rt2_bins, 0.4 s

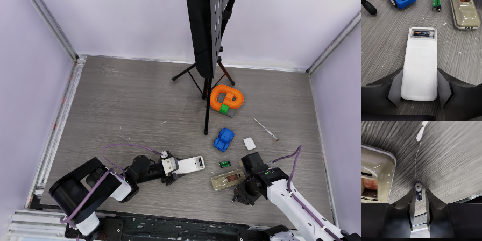R 146 -215 13, -1 0 -100, -74 -67 1, 17. L 238 14 18, 34 -89 -29, -93 -36 1, 55. Camera 61 6 892, 40 2 -92, 7 -100 1

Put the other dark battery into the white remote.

0 127 126 138 127 129 125 242 128 128 128 128 128 128 209
